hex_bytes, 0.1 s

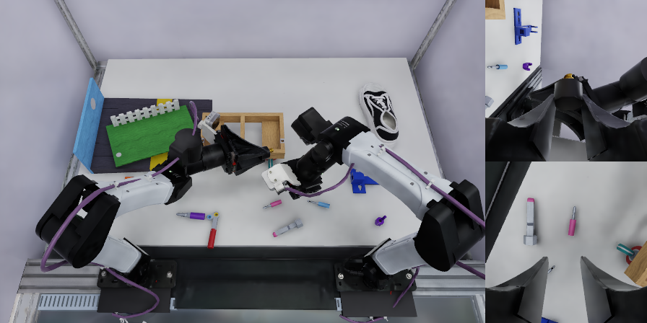R 106 812 366, -53 83 -19, -48 -11 87, 38. L 26 758 439, 89 16 42, 11 -98 13, 29. Camera 955, -2 88 48, 100 2 0

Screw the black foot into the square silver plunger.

8037B288581B77580D8FC8008008007FD7FF766C96
